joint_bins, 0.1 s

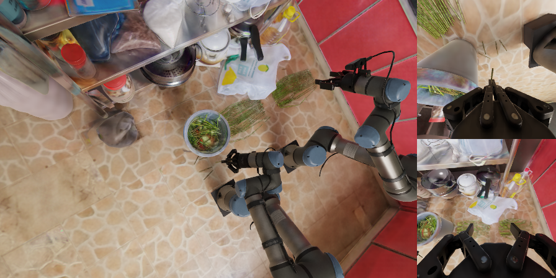R joints -73 -53 -111 -76 81 15, 374 -316 582, 51 0 -86, -2 -100 -1, 88. L joints -108 -57 -154 -54 124 -262, 218 200 262, 23 52 -82, -91 42 0, 2. Camera 415 509 1404, -4 -25 -97, -47 -85 24

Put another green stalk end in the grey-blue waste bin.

128 128 128 128 128 128 255 137 125 136 129 127 139 6
